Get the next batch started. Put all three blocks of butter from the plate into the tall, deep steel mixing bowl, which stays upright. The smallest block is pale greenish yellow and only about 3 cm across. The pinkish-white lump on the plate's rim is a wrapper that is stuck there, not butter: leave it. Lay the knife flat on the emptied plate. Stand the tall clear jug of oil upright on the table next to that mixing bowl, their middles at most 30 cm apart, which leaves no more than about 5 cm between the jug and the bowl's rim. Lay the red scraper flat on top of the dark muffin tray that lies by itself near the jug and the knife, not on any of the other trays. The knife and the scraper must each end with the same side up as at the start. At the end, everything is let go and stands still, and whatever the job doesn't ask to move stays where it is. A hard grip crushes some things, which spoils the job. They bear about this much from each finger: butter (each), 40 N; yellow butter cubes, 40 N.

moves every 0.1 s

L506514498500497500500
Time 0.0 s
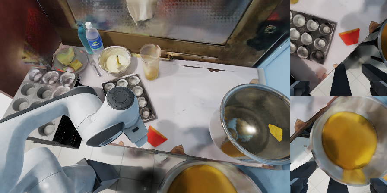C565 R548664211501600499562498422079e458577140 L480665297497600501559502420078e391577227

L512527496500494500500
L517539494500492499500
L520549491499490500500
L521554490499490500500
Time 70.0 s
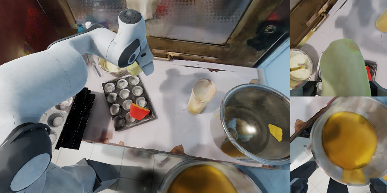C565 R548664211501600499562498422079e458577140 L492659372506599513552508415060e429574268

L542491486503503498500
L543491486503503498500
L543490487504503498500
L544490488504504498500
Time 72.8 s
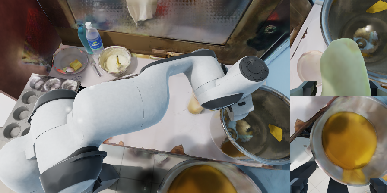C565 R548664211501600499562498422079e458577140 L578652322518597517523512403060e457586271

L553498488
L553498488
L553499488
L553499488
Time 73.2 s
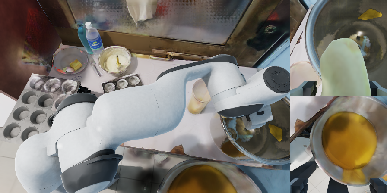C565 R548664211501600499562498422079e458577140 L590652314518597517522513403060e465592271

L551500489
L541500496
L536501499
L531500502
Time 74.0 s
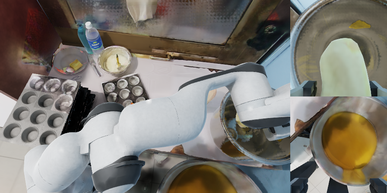C565 R548664211501600499562498422079e458577140 L605652305518597516522512403060e477604270

L518501506
L517501506
L516501507
L515501507
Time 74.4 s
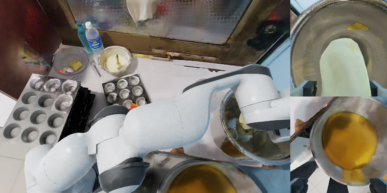C565 R548664211501600499562498422079e458577140 L608652304518597516522512403060e480607270

L512500508
L510501509
L508501510
L506500511
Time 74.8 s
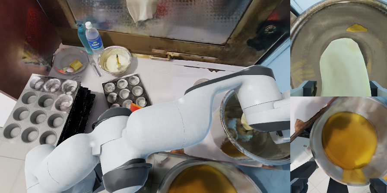C565 R548664211501600499562498422079e458577140 L609652303519597516522511403060e482609270

L505500511
L505500510
L506499509
L506497507
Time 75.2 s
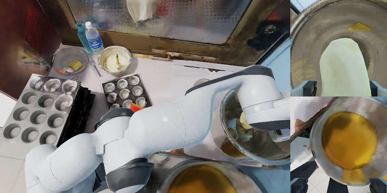C565 R548664211501600499562498422079e458577140 L609654305517597516524512404060e483612270

L505493504
L503492502
L500492501
L499495500
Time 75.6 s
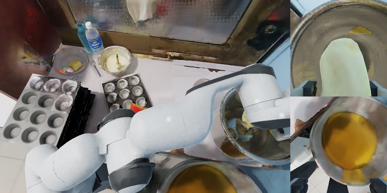C565 R548664211501600499562498422079e458577140 L611652306519597517525512404060e484613270

L498499500
L498501499
L498502499
L498501499
L499516500
L501531500
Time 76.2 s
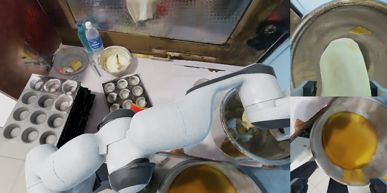C565 R548664211501600499562498422079e458577140 L611653306518597517525512404060e484614270

L502544501500501501500
L505551502
L506554503499501500500
L506553503
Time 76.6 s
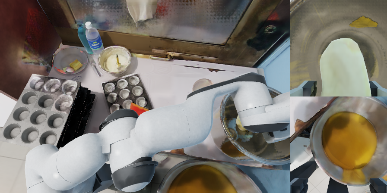C565 R548664211501600499562498422079e458577140 L611667306516597516524512404060e486616271

L506551503
L506549503499500499500
L506548503499500500500
L506547504
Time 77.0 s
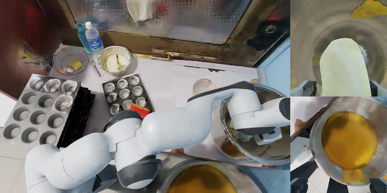C565 R548664211501600499562498422079e458577140 L612682306514598515523512403060e488622272

L508548504499500501500
L509547505498499501500
L510533504
L507530501498500502500
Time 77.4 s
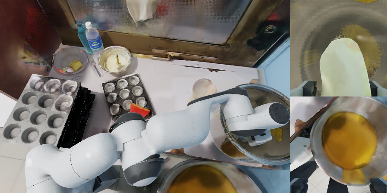C565 R548664211501600499562498422079e458577140 L612696307511598514524511403060e490630273

L503526499497500504500
L500523497497501506500
L501516498497501504500
L499513497497502504500
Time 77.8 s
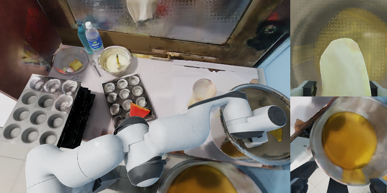C565 R548664211501600499562498422079e458577140 L611703306504599512524511404060e492637272

L497510497496502504500
L495509497496503505500
L496507496495503504500
L497507496495503503500
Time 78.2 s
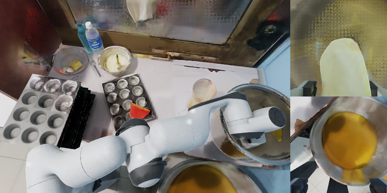C565 R548664211501600499562498422079e458577140 L609705305499599511524511403060e493640271

L497507495495503503500
L497507495495503503500
L497507495495503503500
L499505496495503501500
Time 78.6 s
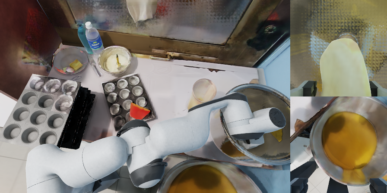C565 R548664211501600499562498422079e458577140 L607707304494599510523511403060e494642271

L501503497496503500500
L501501498496503499500
L502500499496503499500
L502500499496503499500e501507500
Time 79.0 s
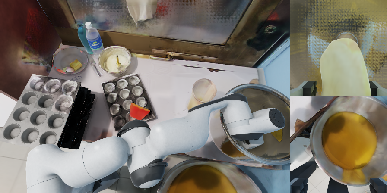C565 R548664211501600499562498422079e458577140 L607708303494599509523510403060e494643271

L502500499496503499500
L501500500497502499500
hold
Le501505500
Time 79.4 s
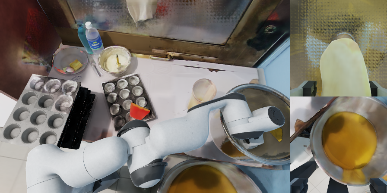C565 R548664211501600499562498422079e458577140 L607708303495600506521507402060e494643271

Le501505500
Le501505500
L500501500500500500518e500505500
L500500500500500500518e500505500
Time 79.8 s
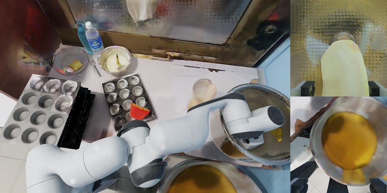C565 R548664211501600499562498422079e458577140 L607708303495600506521507402064e494643271

L500500501500500500513
L499502500
L499504500
L499505499
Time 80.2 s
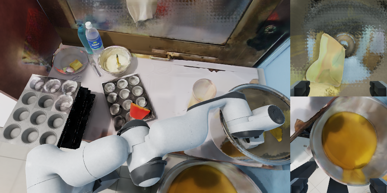C565 R548664211501600499562498422079e458577140 L608707303495600506520506402077e494643271

L500504499
L500502499
L512487506504499493500
L523472513507498485500
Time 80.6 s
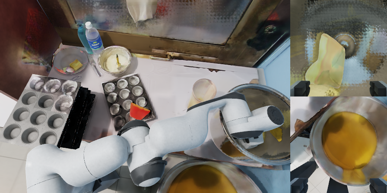C565 R548664211501600499562498422079e458577140 L609707304498600507520507402078e494643271

L523452513508498482500
L514437509507498483500
L500427502506498489500
L489423497504498494500
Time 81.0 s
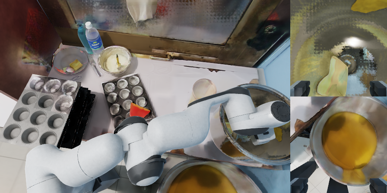C565 R548664211501600499562498422079e458577140 L617691308516598514522510403078e492635272

L482423494503499497500
L479426493
L471432498502499500500
L464437503
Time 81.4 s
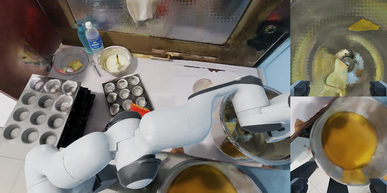C565 R548664211501600499562498422079e458577140 L616670307520597516522511403078e488622272

L455455512501498501500
L448471519
L446485521
L444495522
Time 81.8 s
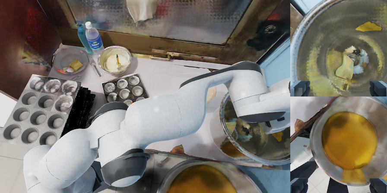C565 R548664211501600499562498422079e458577140 L606657314519596519525513404078e479608274

L444501522
L444503521
L442504520
L441504520e458457492
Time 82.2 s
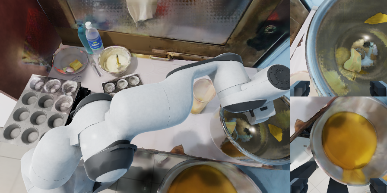C565 R548664211501600499562498422079e458577140 L594657322519597518524513404078e471599276

L441504518498500500500
L440505519
L438506520498498500500
L438506520498497500500
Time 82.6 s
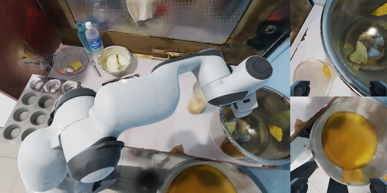C565 R548664211501600499562498422079e458577140 L583658329518597517525512404077e463592276

L438508520498497499500
L437509519498496499500
L438509518497496499500
L438510517497496499500
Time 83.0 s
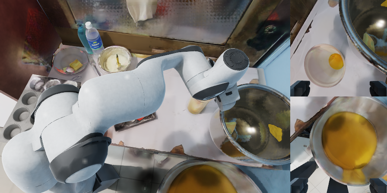C565 R548664211501600499562498422079e458577140 L570660336517597515528510404078e456587276

L438510517497496499500
L439510516498495499500
L438510516498495499500
L438510516498495499500
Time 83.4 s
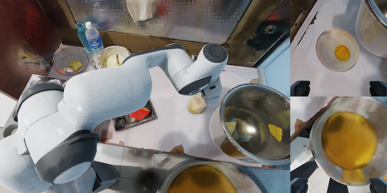C565 R548664211501600499562498422079e458577140 L557663342515598514531509405078e450584275

L439510515498495498500
L439510516498495498500
L439510516498494498500
L440510515498494498500
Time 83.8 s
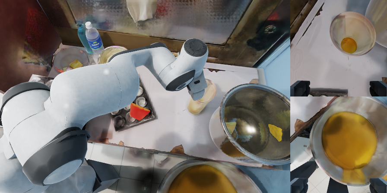C565 R548664211501600499562498422079e458577140 L544666348514598512535507406077e445581275

L440510515498494498500
L440510515498495498500
L441510514498495498500
L440510515498494498500
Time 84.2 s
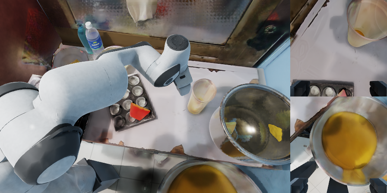C565 R548664211501600499562498422079e458577140 L531669355513599510538505408077e441579274

L440510514498494498500
L442510514498494498500
L442510514498494498500
L442510514498494498500
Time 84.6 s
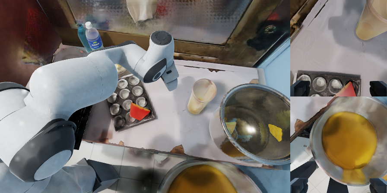C565 R548664211501600499562498422079e458577140 L518673361511599508542503409077e438579275

L443509513498494498500
L443509513498494497500
L442510513498494497500
L443510513499494497500
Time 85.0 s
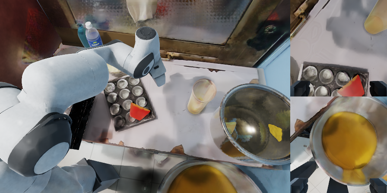C565 R548664211501600499562498422079e458577140 L505676367511599506546501411077e435578276

L443510513499494498500
L444510512499494498500
L445509512499494498500
L445510512499494497500
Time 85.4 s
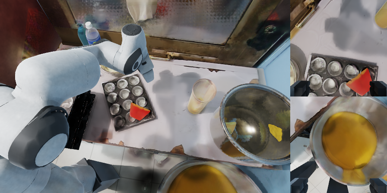C565 R548664211501600499562498422079e458577140 L492678374510599505549500413077e433578277

L445511513498494497500
L446511512498494497500
L446512513498494498500
L447514514498494498500
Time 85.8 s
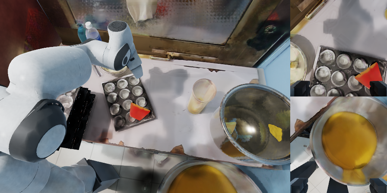C565 R548664211501600499562498422079e458577140 L478680379510599504553498415077e430578279

L449514513498494498500
L449515514497494498500
L449514515497494498500
L450513517497494498500
